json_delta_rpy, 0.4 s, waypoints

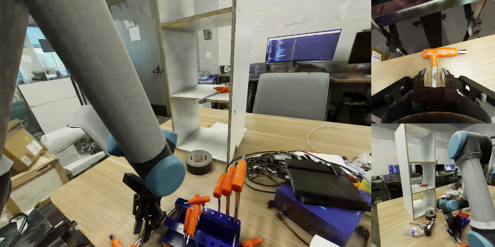R 257 8 38, -59 -3 -81, 14 98 -13, 34. Camera 123 -280 496, 74 53 -42, 55 -83 -8

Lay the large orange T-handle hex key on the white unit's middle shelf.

{"arm": {"position": {"x": -6.7, "y": -0.4, "z": -10.7}, "rotation": {"roll": 0.0, "pitch": -0.1, "yaw": 0.0}}}
